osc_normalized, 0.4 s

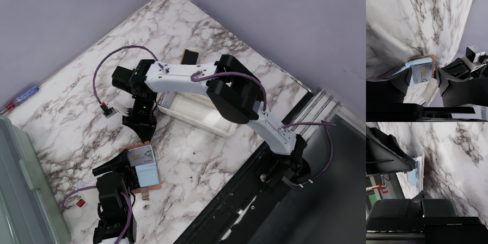R 353 -33 38, -28 74 -61, 61 -35 -71, 0. L 345 49 39, 71 -30 -63, 56 -31 77, 60. Camera 149 3 752, 21 -22 -95, -72 -69 0

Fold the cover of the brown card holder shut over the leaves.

[-0.003, 0.000, 0.005, -0.002, 0.004, -0.002, 1.00, -0.001, 0.004, -0.001, 0.004, 0.000, 0.003, -0.31]
